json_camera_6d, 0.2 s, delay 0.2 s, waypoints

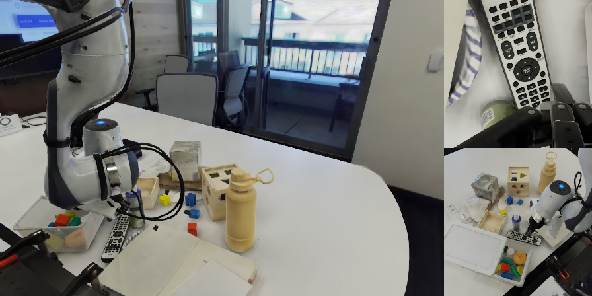R -338 208 815, -19 77 61, -96 -29 6, 0. Camera 648, -1 -90 -44
{"arm": {"position": [-0.338, 0.208, 0.815], "rotation": [-0.220, 0.571, -0.791, -0.956, -0.286, 0.060], "gripper": 0.000}}

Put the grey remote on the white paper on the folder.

{"arm": {"position": [-0.320, 0.209, 0.827], "rotation": [0.068, 0.626, -0.777, -0.983, -0.091, -0.159], "gripper": 0.000}}
